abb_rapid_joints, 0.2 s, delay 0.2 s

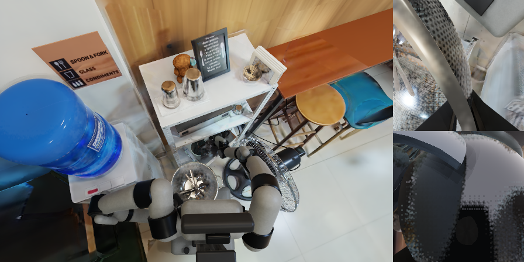R joints -45 3 -117 -40 -65 37 -25, 536 -98 -536, 84 -2 -54, 3 100 0, 33. L joints -19 69 -110 -115 -77 43 -16, 96 154 -544, 35 -20 -91, -53 76 -38, 12. Camera 36 56 680, 36 -2 -93, -3 -100 1
T_ROB_R: MoveAbsJ [-44.7,3.0,-117.3,-40.2,-64.7,36.8,-25.0], vmax, fine, tool0;
T_ROB_R: g_MoveTo 32.6;
T_ROB_L: MoveAbsJ [-19.4,68.9,-109.6,-115.5,-77.4,42.7,-16.4], vmax, fine, tool0;
T_ROB_L: g_MoveTo 12.1;

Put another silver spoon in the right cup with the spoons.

T_ROB_R: MoveAbsJ [-44.9,2.8,-117.0,-40.3,-65.4,36.1,-25.7], vmax, fine, tool0;
T_ROB_R: g_MoveTo 34.5;
T_ROB_L: g_MoveTo 0.0;
